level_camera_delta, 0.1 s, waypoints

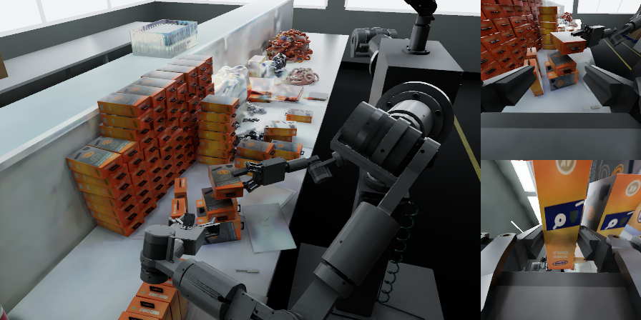R -18 734 1075, -90 -1 -43, -1 100 1, 47. L -121 693 809, 15 37 92, 99 0 -16, 72. Camera 942, 0 51 86, 100 0 0

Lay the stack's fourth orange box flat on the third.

R497504490499502499495 L500500500499500500502
